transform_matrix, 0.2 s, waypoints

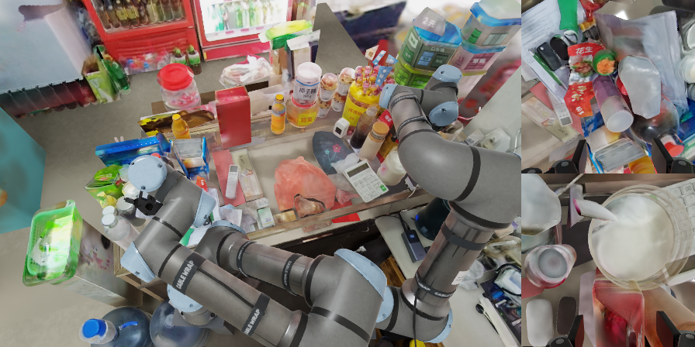R 622 -473 162, -3 8 -100, -30 95 8, 66. L 296 341 295, 44 16 -88, 15 96 25, 61. Camera -151 43 1097, 52 2 -85, 6 -100 1
right matrix: -0.954 -0.298 -0.025 0.622 -0.299 0.951 0.078 -0.473 0.001 0.082 -0.997 0.162; gripper: 0.066
left matrix: -0.884 0.154 0.442 0.296 0.246 0.956 0.159 0.341 -0.398 0.249 -0.883 0.295; gripper: 0.061

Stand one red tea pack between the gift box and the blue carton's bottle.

right gripper: 0.026
left matrix: -0.883 0.158 0.443 0.296 0.249 0.956 0.157 0.341 -0.398 0.249 -0.883 0.295
